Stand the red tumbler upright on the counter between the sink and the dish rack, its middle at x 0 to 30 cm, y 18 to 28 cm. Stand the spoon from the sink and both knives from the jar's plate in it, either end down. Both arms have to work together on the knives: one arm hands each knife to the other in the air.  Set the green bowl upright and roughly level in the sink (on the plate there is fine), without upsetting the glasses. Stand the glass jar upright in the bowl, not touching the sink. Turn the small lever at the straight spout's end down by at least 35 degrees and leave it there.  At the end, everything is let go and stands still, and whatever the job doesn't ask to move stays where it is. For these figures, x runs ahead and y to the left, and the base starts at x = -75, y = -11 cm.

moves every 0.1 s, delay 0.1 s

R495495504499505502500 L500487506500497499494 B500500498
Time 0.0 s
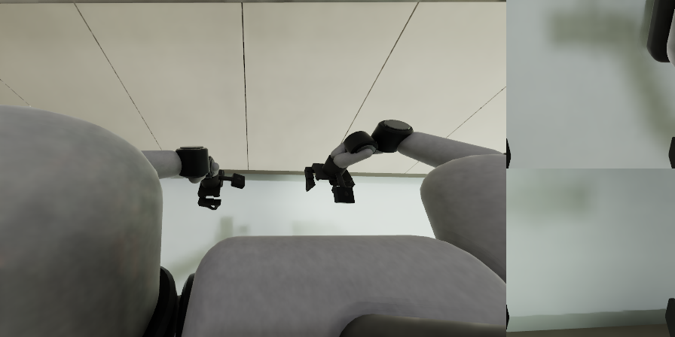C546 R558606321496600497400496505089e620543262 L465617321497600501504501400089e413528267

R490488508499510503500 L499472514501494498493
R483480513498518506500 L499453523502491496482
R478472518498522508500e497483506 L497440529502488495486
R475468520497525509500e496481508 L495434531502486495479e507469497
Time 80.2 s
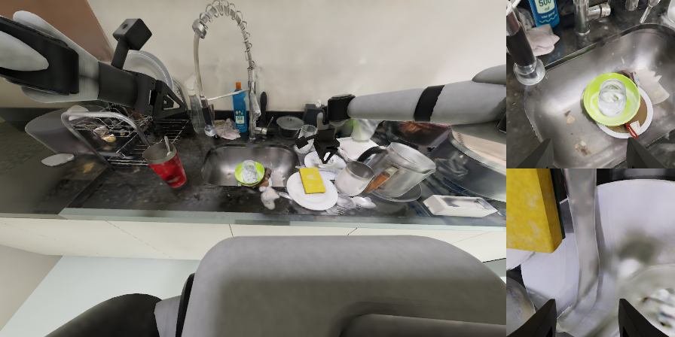C547 R571601352519596481506518598035e592516286 L455535333542557571586499449042e421501215

Re494493501 L530487502499500501500
Re494494501 L514494500
R499497501 L507496499
R499497502 L502498498
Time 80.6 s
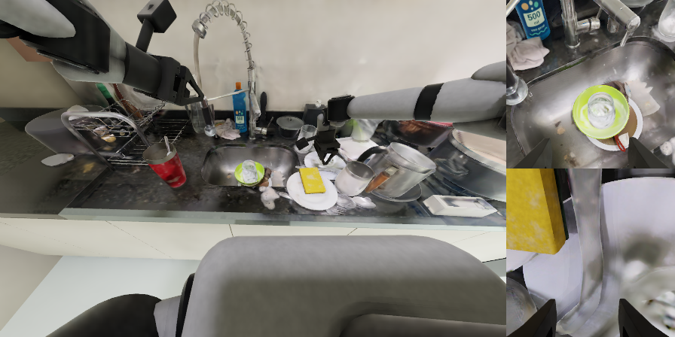C547 R572602352519596481507518598035e591515286 L465531335541558571587500450043e421499220

L502498498
L502498498
L502498498
L502498499
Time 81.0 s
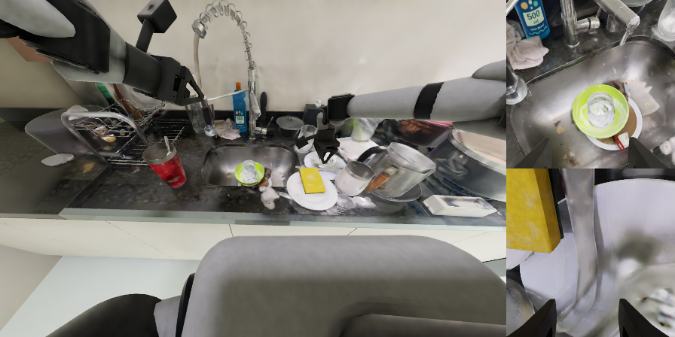C547 R571601352519596482506518598035e591515286 L465531335541558571587500450043e421499220

L502498499
hold
hold
hold
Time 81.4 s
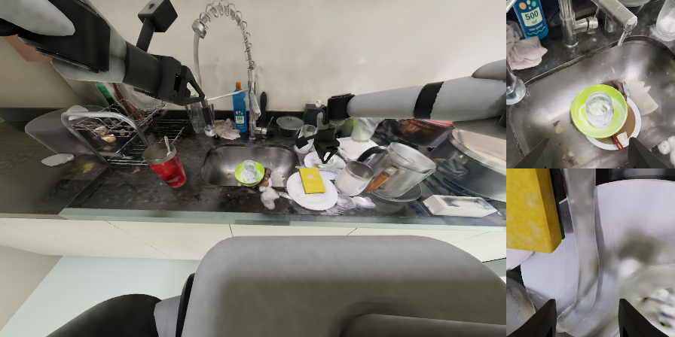C547 R571601352519596481506518598035e591515286 L465531335541558570587500450043e421499220

hold
R502509498
R504519497499499499500
R506526494
R506530493
R505522495499499500500
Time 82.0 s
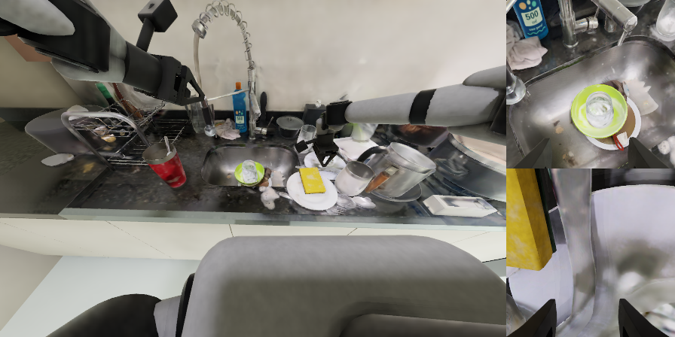C547 R572607351520596482506518598035e591517287 L465531335541558570587500450043e421499220

R504514497
R503509498
R504509498
R503507497
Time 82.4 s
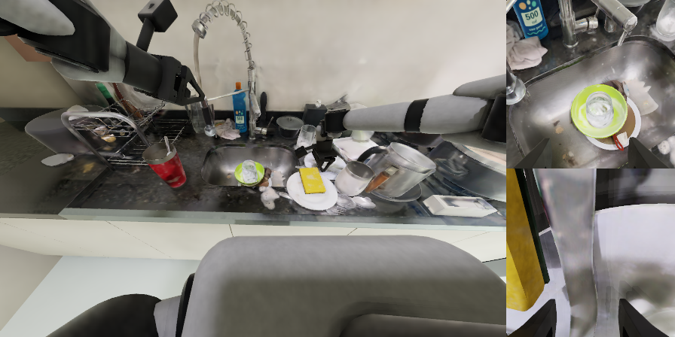C547 R573612351519596482505518598035e591520287 L465531335541558570587500450043e421499220

R503504498
R502501499
hold
hold
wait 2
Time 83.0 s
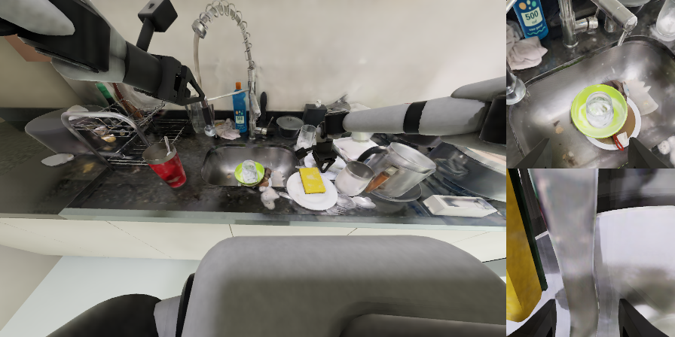C547 R573613350520596481505518598035e591520287 L465531335541558570587500450043e421499220

hold
R501503499500500500465
R500506499500500500465
R500504499500500500480
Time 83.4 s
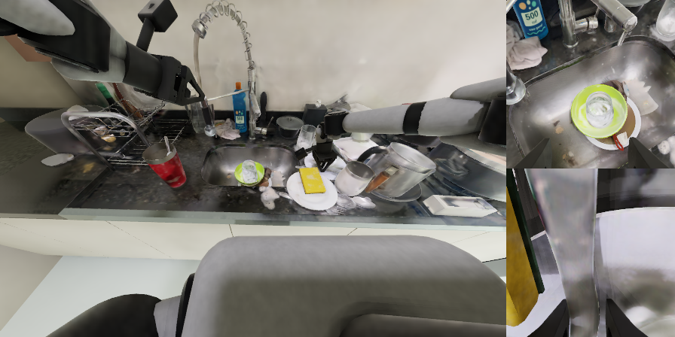C547 R574614351520596482504518598018e591521287 L465531335541558570587500450043e421499220

R500504498500500500485
R500504497499500500485
R500504497499500500485
R500503497
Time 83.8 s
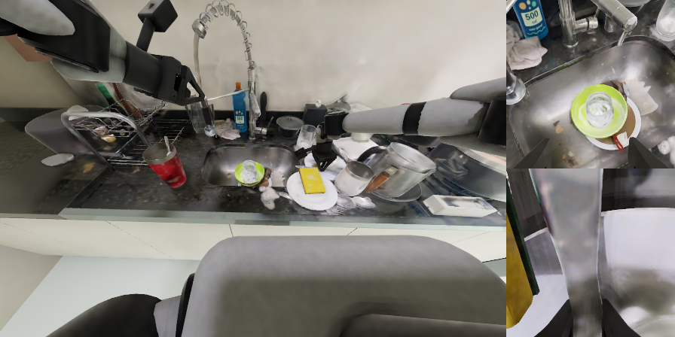C547 R574614351520596483504517598015e591520287 L465531335541558570587500450043e421499220

R501503497
R500503497
R500504497
R497493500
R495483503
R485467507500500500490
R477455511
R464446514504501507490
R454446512505502514490
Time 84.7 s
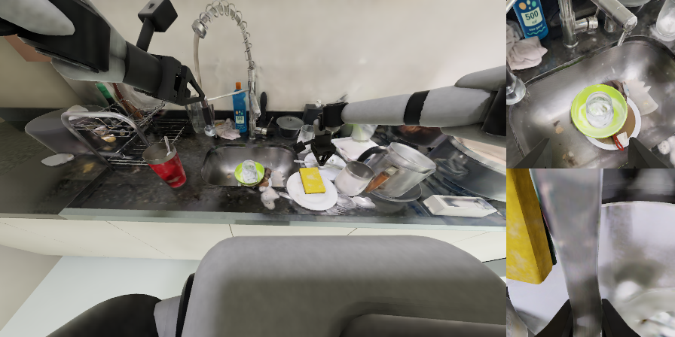C547 R568604353519596482505518598015e590517287 L465531335541558570587500450043e421499220

R451449508504503519490
R452451506504504521490
R448454502505505523490
R444457499506505524490
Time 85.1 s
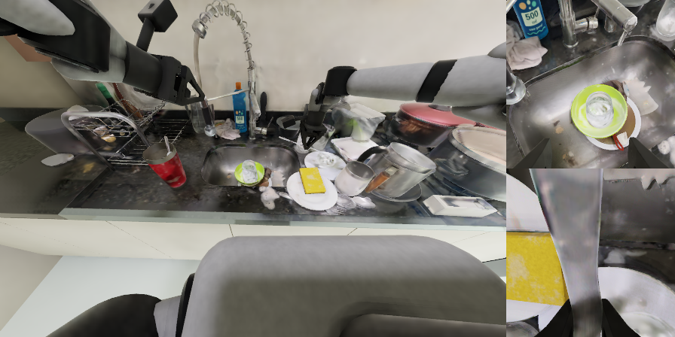C547 R547585356491599487504513599015e590512286 L465531335541558570587500450043e421499220

R442464493506505526490
R441472488505505528490
R441479483504505529490
R442480483505505529490
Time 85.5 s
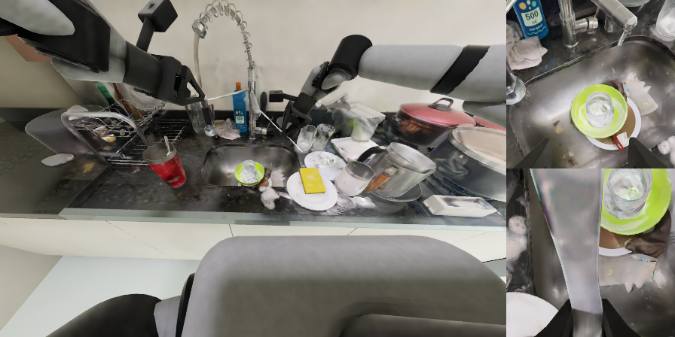C547 R522570353454589498507506600015e595514284 L465531335541558570587500450043e421499220

R440482484505505529490e513534504
R438484485505505529490e508540508
R436490486504505529490
R432493486504504529490
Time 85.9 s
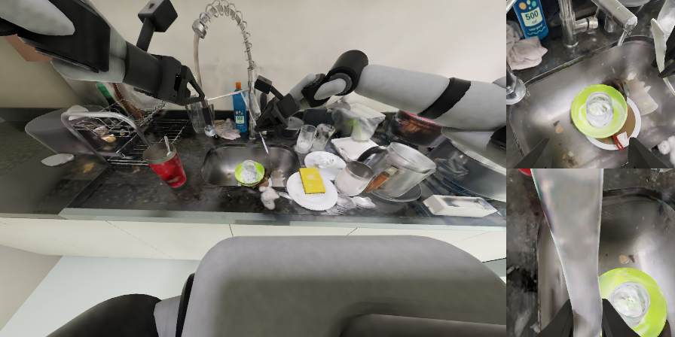C547 R497562349422562511514500599015e599528286 L465531335541558570587500450043e421499220

R433493488504503528490
R436493488504502527490
R452496490503501520490
R466497492502501514490
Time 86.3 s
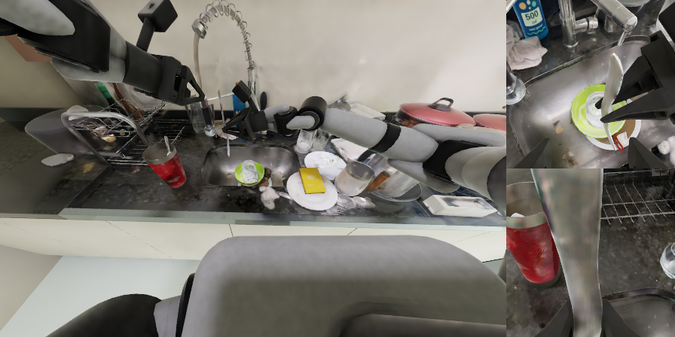C547 R473560345406529518519500598015e594546291 L465531335541558570587500450043e421499220

R484496498501501507490
R494496500
R499497500
R499497500
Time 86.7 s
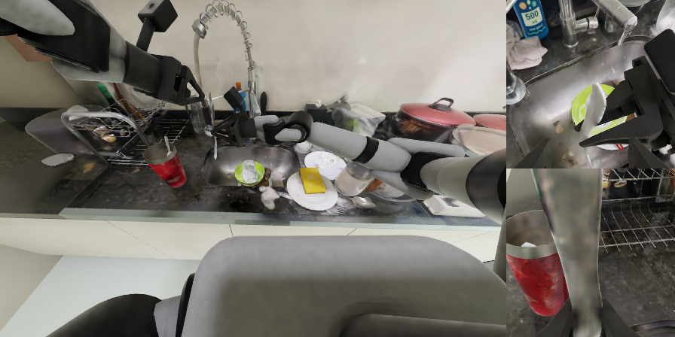C547 R466560343404520519520501598015e590553293 L465531335541558570587500450043e421499221

R499497500
R499497500
R499497500
R499497500
R500497500
R500497500
R500498500
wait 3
L505506508
L510512515
L516517522
L515524524
L513522522499500499460
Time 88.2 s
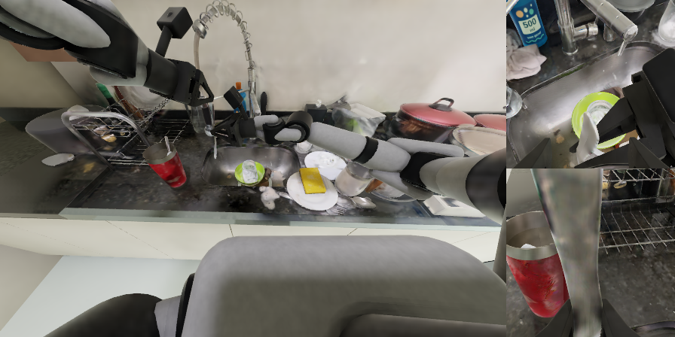C547 R466560343404520519520501598015e589553293 L470534340541557571586502449043e421497227

L511519519499500498460
L504511512499499499471
L503507504499500499491
R499497498 L502504500499501499494
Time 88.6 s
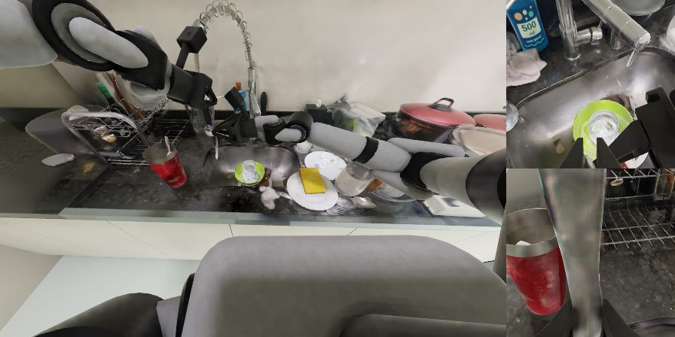C547 R467561344404520520521501598015e590553293 L472539347540557572587502451007e421496235

R498497498 L502504499499501499494
R498497498 L502504499499501499494
R499497498 L502504499
R498497498 L502504499
R498497498 L502503499
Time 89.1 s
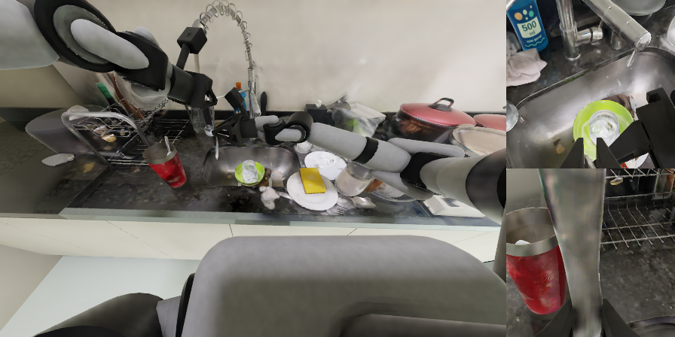C547 R467561344404521520521501598015e590553293 L472539347540557572587502451007e421497235

R498496498 L502502499
R498496498 L502502499
R498496498501499500526 L502502499
R498496498501499500526 L502502499
R499498499501500500521 L502502499
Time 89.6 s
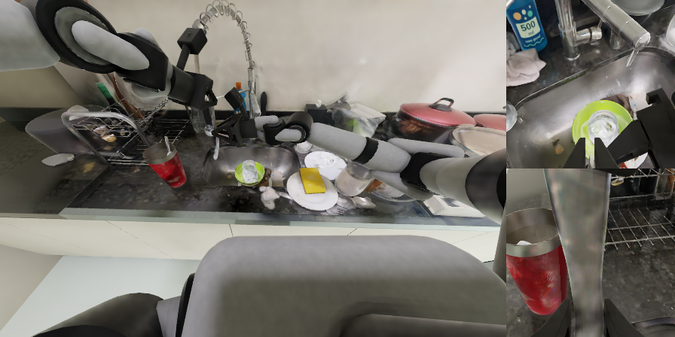C547 R466560343404519519520501598027e589553293 L473540347541557571587501450003e421497235

R506507507499502498500 L499496501
R506508507499502498500 L498495501
R505506505 L499496501
R502502502 L499496501
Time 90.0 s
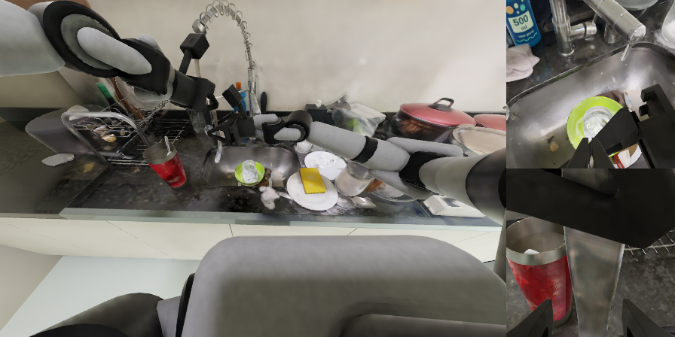C547 R466559343404519519519500598039e589553293 L473541346541558570586500450002e421497236

R501501501 L499497501
L499497501
R511498499 L499498501
R521496496 L499498501
R532492494 L490491503
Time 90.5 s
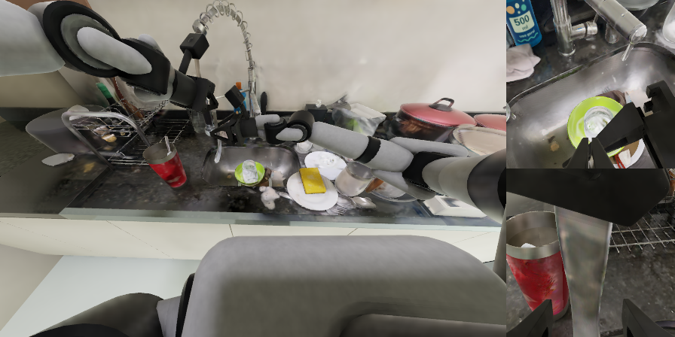C547 R469559343404520520520500598039e591552291 L473541346541558570586500450002e421497236

R536492491 L480485505
R532494494 L468477504501500499499
R525497495 L460472501503500499499
R512498496 L455462493506503497499
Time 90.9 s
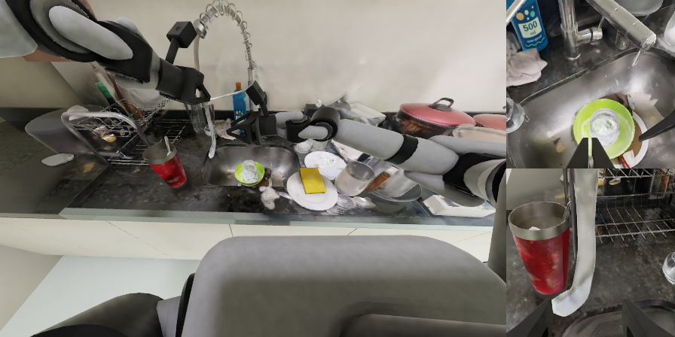C547 R481557341404520520521499598039e601547285 L466536348543556570586499449002e421497233

R503498497 L454459485507506496499
R499499498 L446466483506504496499
R499498498 L441474485505502497499
R499498498e500493500 L441487487503501498499
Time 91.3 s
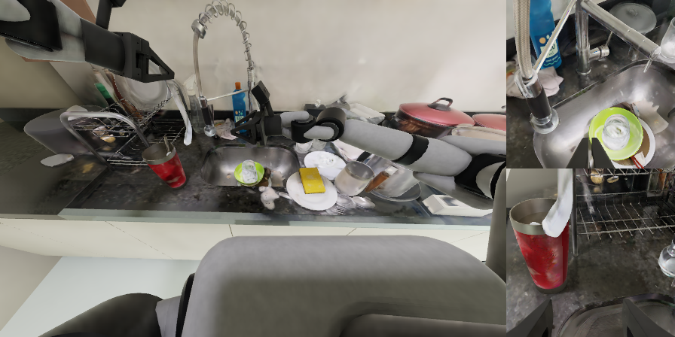C547 R483557341404521520521499598039e603546283 L448522344551548571582499442002e421499222

R499498498e500492500 L442494489
L456500492
R500497501 L468503495
R500499500 L486502497
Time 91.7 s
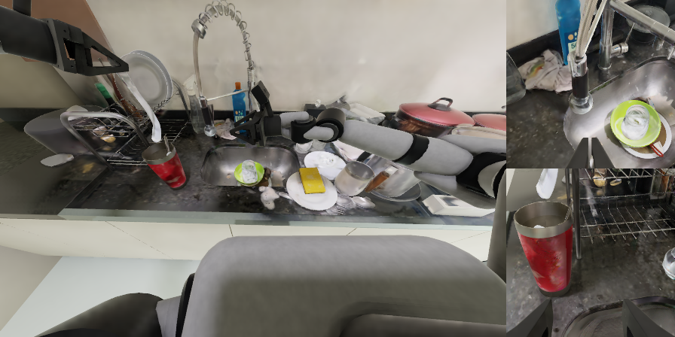C547 R483556340404520520520500598039e603545283 L428518340551545573582500442002e421500218

L495500498
hold
L499501499
L498501499
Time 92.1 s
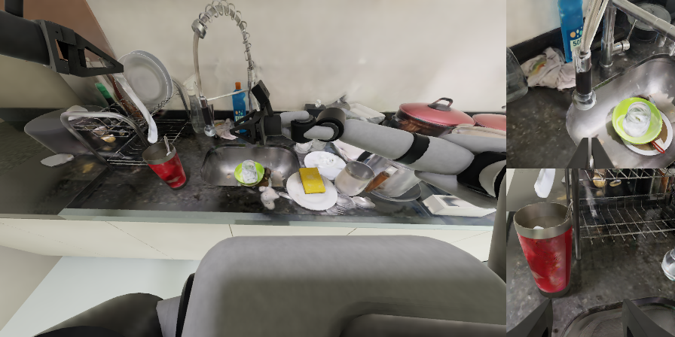C547 R483556340404519520520500598039e603545283 L426518340552545573582500442002e421500218

L498501499
hold
hold
hold
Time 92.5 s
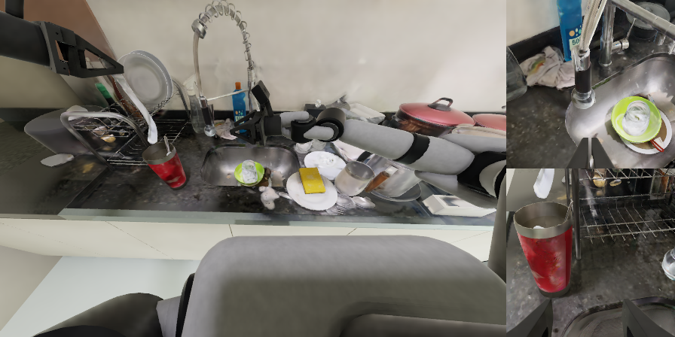C547 R483556340404519520520500598039e603545283 L426519340552546572581500442002e421500218

hold
L498511498
L496524496
L496542496
L498550498
L501550499
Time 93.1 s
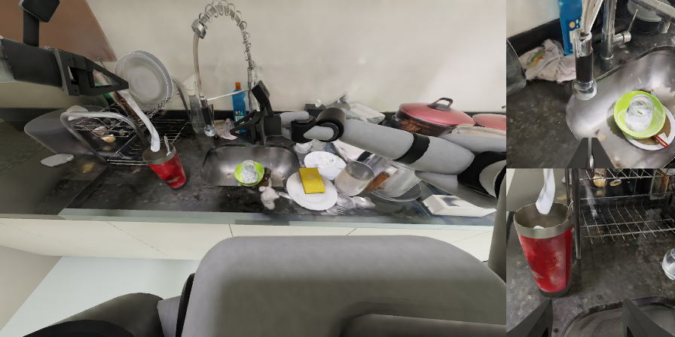C547 R483556340404519520520500598039e603545283 L425529339552545573581500442002e420501216

L501548500
L500546500
L501545500
L502537500
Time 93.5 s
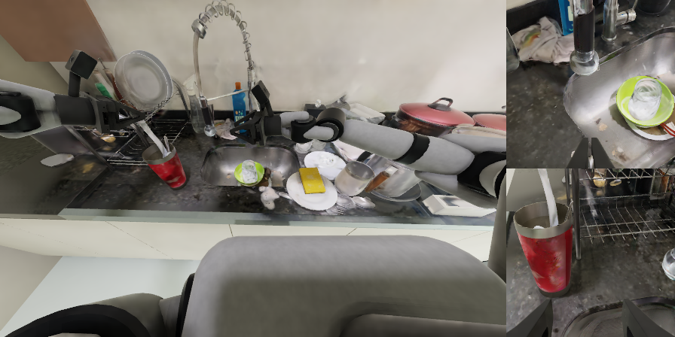C547 R483556340404519520520500598039e603545283 L424547338552544573581500442002e420503218

L501530500
L503524501
L502522502
L501515501
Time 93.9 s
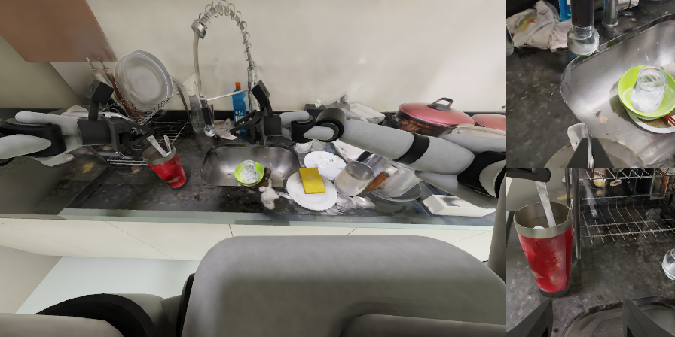C547 R483556340404519520520500598039e603545283 L424558338552544573581500442002e419503221

L501507501
L502505499498499500530
L502502500499499500530
L501501500499500500523
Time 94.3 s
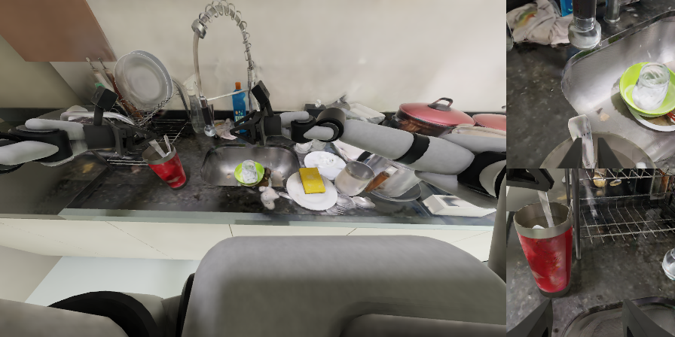C547 R483556340404519520520500598039e603545283 L424561338551545573582500443017e418504222

L502500500499500500505
L498490495
L493481489
L488468483
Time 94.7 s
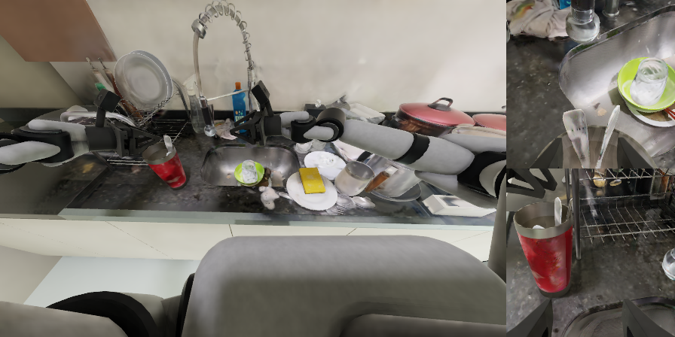C547 R483556340404519520520500598039e603545283 L424561337552547572582498443030e419504221

L482459480
L486464482
L490473486
L496486492
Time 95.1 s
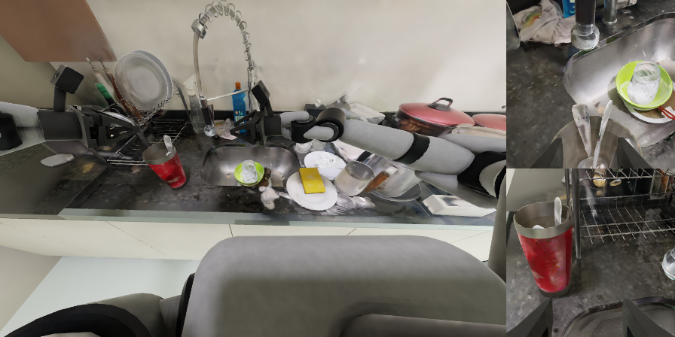C547 R483556340404519520520500598039e603545283 L419549331551546572582499443030e421504213

L498491497
L500496499
L500497499
L500497499
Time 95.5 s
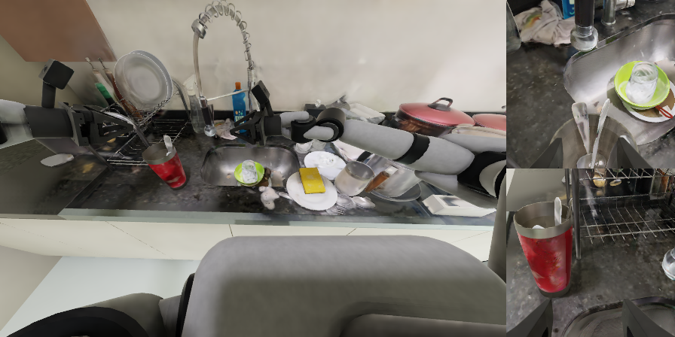C547 R483556340404519520520500598039e603545283 L418547330551546572582499443030e422504211

L500497499
L500498500
hold
hold
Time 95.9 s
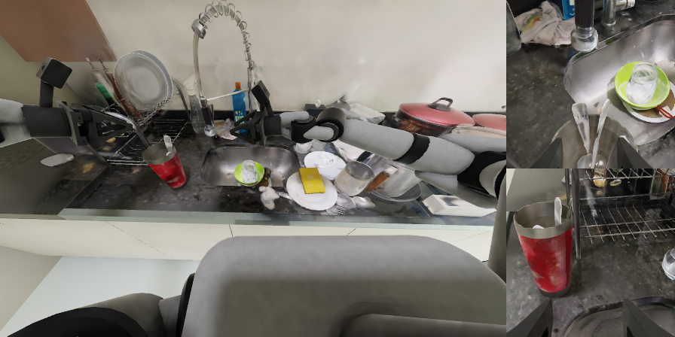C547 R483556340404519520520500598039e603545283 L418547329551546572582499443030e422504211

hold
hold
hold
hold
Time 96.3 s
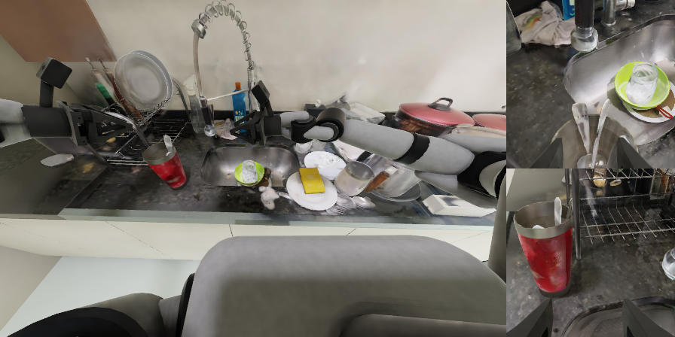C547 R483556340404519520520500598039e603545283 L418547329551546572582499443030e422504211

hold
hold
hold
hold
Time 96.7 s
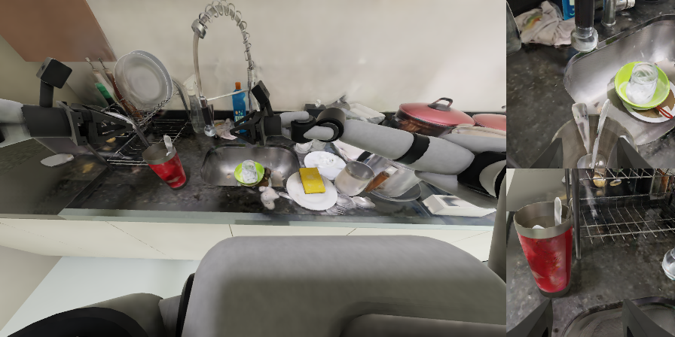C547 R483556340404519520520500598039e603545283 L418547329551546572582499443030e422504211

hold
hold
hold
hold
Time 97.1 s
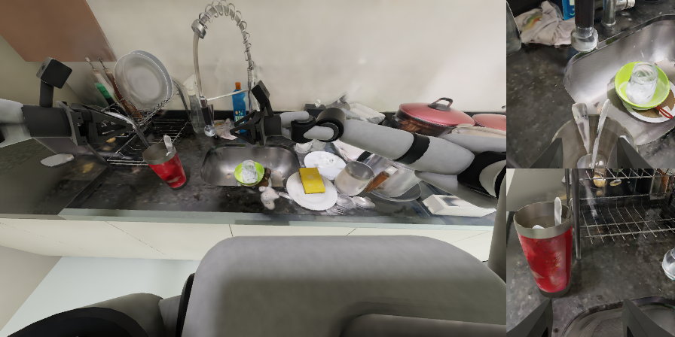C547 R483556340404519520520500598039e603545283 L418547329551546572582499443030e422504211

done
